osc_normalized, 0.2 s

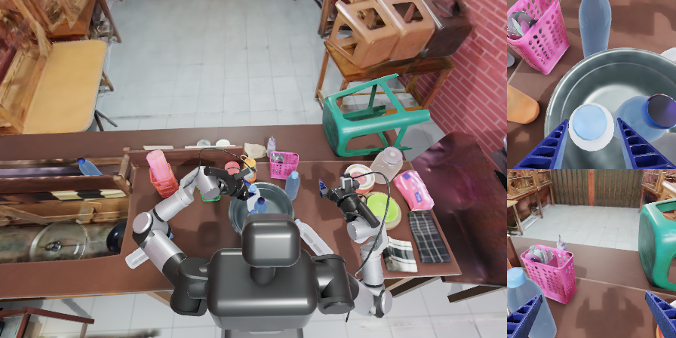R 444 -322 275, 94 25 -24, 26 -96 0, 103. L 422 26 224, 27 -65 -71, -92 -38 0, 52. Camera -159 10 1339, 52 1 -85, -2 -100 -2

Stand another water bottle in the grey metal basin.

[0.000, 0.000, 0.000, 0.000, 0.000, 0.000, -1.00, -0.045, 0.123, 0.079, 0.033, 0.014, 0.009, -0.01]
